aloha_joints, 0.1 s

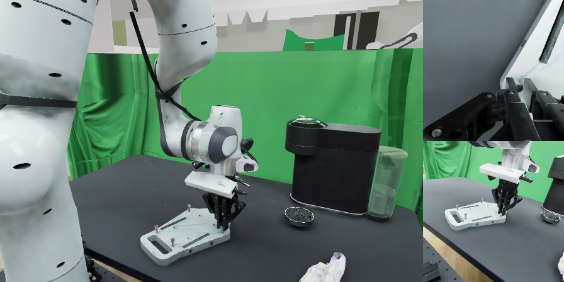R joints -34 18 19 -146 -18 162 2, 429 -88 50, -2 0 -100, 2 100 0, 11. Camera -171 -431 505, 81 51 -28, 54 -84 0
[-0.590, 0.315, 0.330, -2.555, -0.314, 2.819, 0.034, 0.13]

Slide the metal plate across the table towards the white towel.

[-0.594, 0.361, 0.314, -2.514, -0.336, 2.839, 0.007, 0.50]
